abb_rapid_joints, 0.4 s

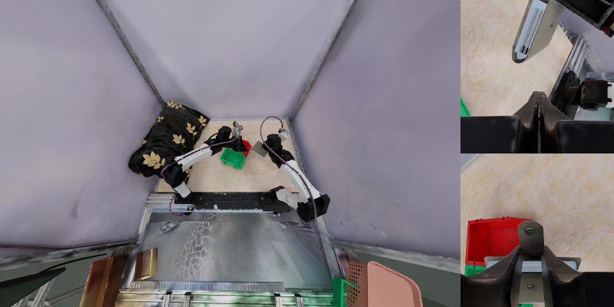R joints 21 58 55 -29 26 45, 315 -239 249, 86 -13 -50, -38 -82 -43, 20. L joints -45 96 78 -9 30 -32, 268 -103 251, 20 -90 -40, -61 -43 67, 0. Camera -165 -26 972, 49 3 -87, 0 -100 -4
T_ROB_R: MoveAbsJ [21.0,57.8,54.5,-29.5,25.9,45.2], vmax, fine, tool0;
T_ROB_R: g_MoveTo 19.5;
T_ROB_L: MoveAbsJ [-45.0,96.2,77.9,-8.6,29.6,-32.2], vmax, fine, tool0;
T_ROB_L: g_MoveTo 0.0;

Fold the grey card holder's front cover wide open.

T_ROB_R: MoveAbsJ [21.4,56.7,54.5,-26.9,27.3,46.7], vmax, fine, tool0;
T_ROB_R: g_MoveTo 0.0;
T_ROB_L: MoveAbsJ [-43.1,99.7,81.4,-1.3,34.4,-42.3], vmax, fine, tool0;
